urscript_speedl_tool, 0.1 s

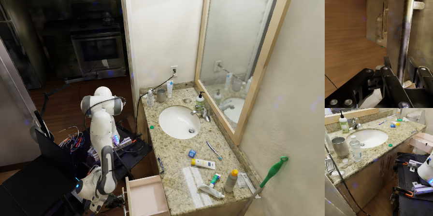R -251 1291 601, 54 84 11, 81 -55 20, 30. Camera 1211, 0 64 77, 100 0 0

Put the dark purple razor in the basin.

speedl(in_tool([0.013, 0.125, -0.193, 0.27, -0.03, -0.05]), a=5)
rq_move(167)
